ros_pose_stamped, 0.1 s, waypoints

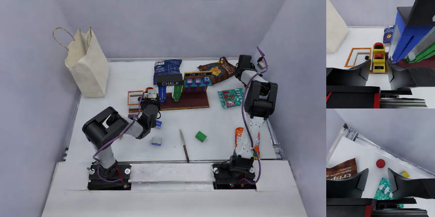R 529 -483 71, 40 -70 -59, -88 -47 -4, 62. L 368 110 112, 99 6 -14, 6 -100 0, 48. Camera -171 40 954, 49 0 -87, -1 -100 0
right_pose: {position: {x: 0.5285, y: -0.4826, z: 0.0709}, orientation: {x: 0.758, y: -0.467, z: 0.400, w: 0.218}}
right_gripper: {position: 0.0616}
left_pose: {position: {x: 0.3675, y: 0.1104, z: 0.1123}, orientation: {x: -0.755, y: -0.021, z: -0.655, w: 0.019}}
left_gripper: {position: 0.0481}

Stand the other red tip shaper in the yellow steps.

right_pose: {position: {x: 0.5261, y: -0.4882, z: 0.0565}, orientation: {x: 0.763, y: -0.469, z: 0.382, w: 0.228}}
right_gripper: {position: 0.0617}
left_pose: {position: {x: 0.3675, y: 0.1104, z: 0.1130}, orientation: {x: -0.755, y: -0.021, z: -0.655, w: 0.019}}
left_gripper: {position: 0.0476}
